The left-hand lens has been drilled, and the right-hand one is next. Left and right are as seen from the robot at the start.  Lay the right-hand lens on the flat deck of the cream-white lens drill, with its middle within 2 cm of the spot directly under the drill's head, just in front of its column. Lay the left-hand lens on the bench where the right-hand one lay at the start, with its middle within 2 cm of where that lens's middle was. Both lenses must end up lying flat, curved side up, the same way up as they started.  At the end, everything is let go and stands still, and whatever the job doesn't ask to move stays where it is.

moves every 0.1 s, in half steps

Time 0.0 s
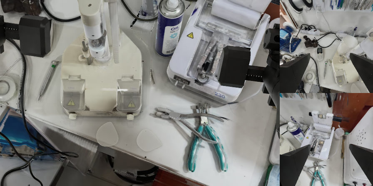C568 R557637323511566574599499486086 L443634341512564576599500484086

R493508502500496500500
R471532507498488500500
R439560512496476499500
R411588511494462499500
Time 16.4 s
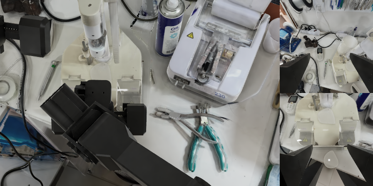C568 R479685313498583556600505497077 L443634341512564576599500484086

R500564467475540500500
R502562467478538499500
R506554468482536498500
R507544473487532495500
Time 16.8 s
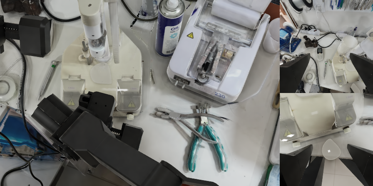C568 R480697307512590542596501471077 L443634341512564576599500484086

R505530481491526496500
R503518488495516497500
R501508494498506500500
hold
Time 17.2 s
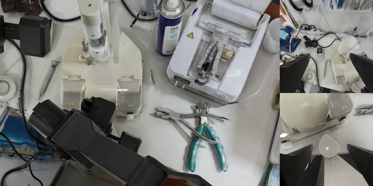C568 R480700305518591538592498461077 L443634341512564576599500484086

hold
hold
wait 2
R500502500500500500495
R500506502500500500495
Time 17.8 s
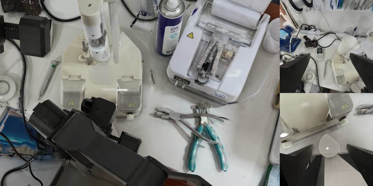C568 R480700305517591538592498461074 L443634341512564576599500484086

R500510500
R500512498
R500508500
R500508500
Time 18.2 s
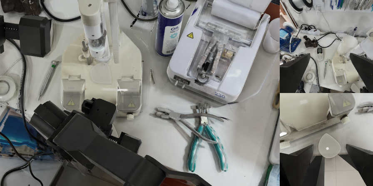C568 R480702305517591538592498461071 L443634341512564576599500484086

R500508500
R500510500
R500510500
R500508500
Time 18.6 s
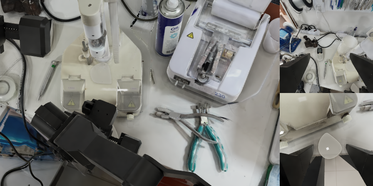C568 R480704305517591538592498461071 L443634341512564576599500484086

R500506500
R500506500
R502508499
R502508499
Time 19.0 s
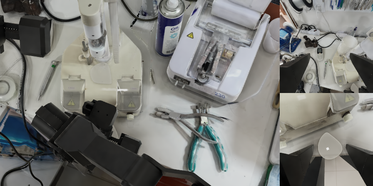C568 R480704305517591538592498461071 L443634341512564576599500484086

R500508500
R500506500
R500500500
hold
hold
hold
R500504500
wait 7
R500502500500500502495
R500502500501500502495
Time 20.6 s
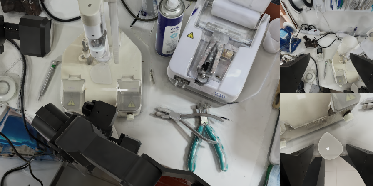C568 R480705305517591538592499462066 L443634341512564576599500484086

R500502500501500502492
R502502499500500500492
R502502500500500500495
R502502500500500500492
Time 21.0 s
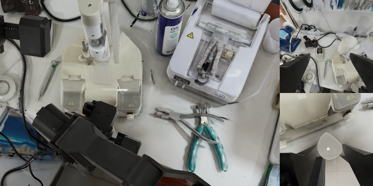C568 R480705305516591538592500462054 L443634341512564576599500484086

R502500500500500500492
R500502498500500500492
R500502498500500500492
R500500500500500500495
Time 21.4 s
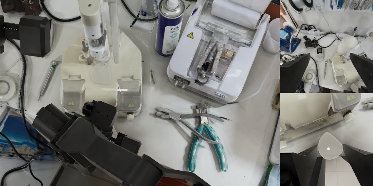C568 R480705305516591539592500462052 L443634341512564576599500484086

R500502498498500500495
R500500500500500500506
R502490500
R504478499
R526464496
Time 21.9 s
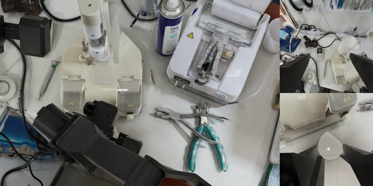C568 R481703304517591538592499462052 L443634341512564576599500484086

R545452495
R542462496
R532476498
R523482498
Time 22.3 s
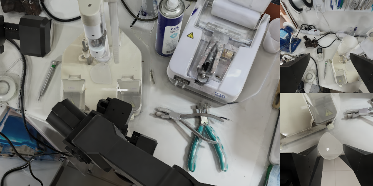C568 R489697303517591538592499462052 L443634341512564576599500484086

R523482498
R525482498
R515488498
R517496498
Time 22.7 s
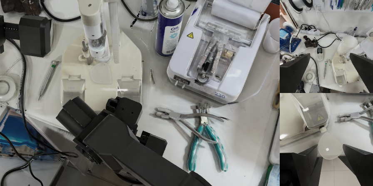C568 R493695303517591538592499462052 L443634341512564576599500484086

R521502497
R527502498
R525502498
R515502499
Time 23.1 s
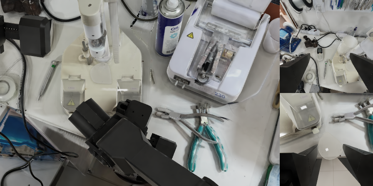C568 R498696302517591538592499462052 L443634341512564576599500484086

R512504501
R513506499
R515510499
R513508499
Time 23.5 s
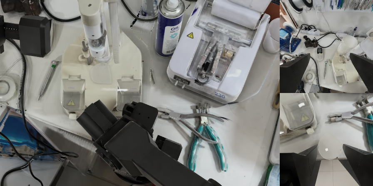C568 R501698301517591538592499462052 L443634341512564576599500484086

R513506499
R508502500
R506504501
R506506501
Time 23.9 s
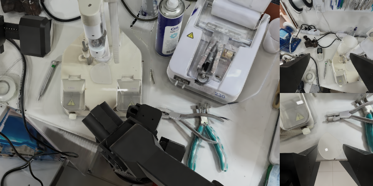C568 R503699301517591538592499462052 L443634341512564576599500484086

R506506500
R506504501
R504504501
R504504501
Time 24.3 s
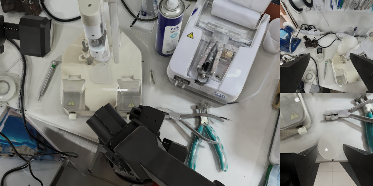C568 R505701301517591538592499462052 L443634341512564576599500484086

R504504501
R502504500
R501504502
R501504502
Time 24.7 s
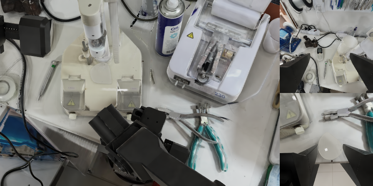C568 R505702301516591538592499462052 L443634341512564576599500484086

R501506502
R502506500
hold
R500504502
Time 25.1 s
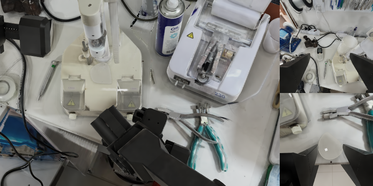C568 R506704301516591538592499462052 L443634341512564576599500484086

R500506502
R500504502
hold
hold
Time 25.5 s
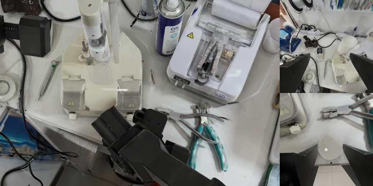C568 R506705301516591538592500462052 L443634341512564576599500484086

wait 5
R498500501500500500515
R498500501500500500515
R500500500500500500509
hold
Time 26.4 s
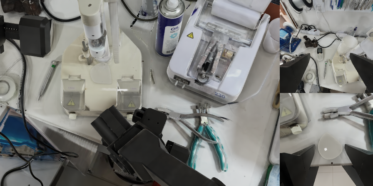C568 R506704301516591538592500462065 L443634341512564576599500484086

hold
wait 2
R500488500
R500476500
R501446494
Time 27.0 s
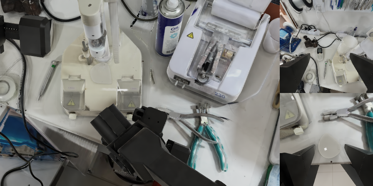C568 R506701301516591538592500462064 L443634341512564576599500484086

R508426485
R512412476
R516412467
R515430473
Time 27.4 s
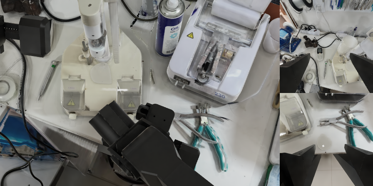C568 R508686297516591538592500462064 L443634341512564576599500484086

R514452479
R505480487
R501494496
hold
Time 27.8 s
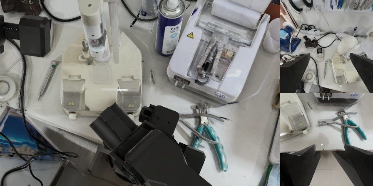C568 R509680294516591538592500462064 L443634341512564576599500484086

hold
hold
hold
hold
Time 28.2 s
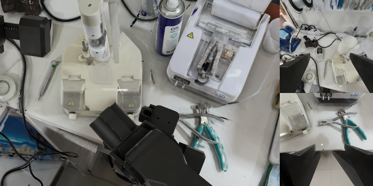C568 R509680294516591538592500462064 L443634341512564576599500484086

hold
hold
hold
hold
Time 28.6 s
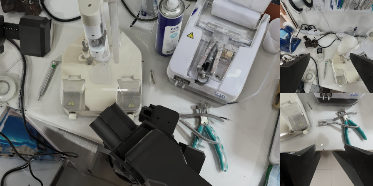C568 R509680294516591538592500462064 L443634341512564576599500484086

hold
hold
hold
hold
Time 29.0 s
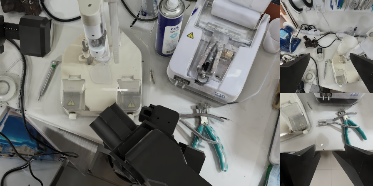C568 R509680294516591538592500462064 L443634341512564576599500484086

done
